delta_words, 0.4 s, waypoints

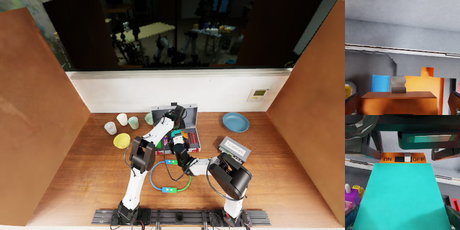R 19 749 473, -11 29 95, 98 -15 16, 71. L 10 750 574, 7 88 47, 98 -15 15, 77. Camera 878, -2 74 68, 100 2 0

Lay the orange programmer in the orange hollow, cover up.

R tipaway 0 close 41 L left 5 down 5 near 4 tipnear 1 close 1
